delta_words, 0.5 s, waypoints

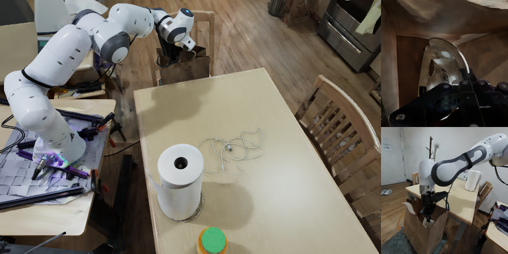R -119 935 1110, -29 95 9, -29 -18 94, 3. Camera 938, -1 82 57, 100 1 0

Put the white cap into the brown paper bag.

R right 6 down 8 away 4 tipaway 0 close 3
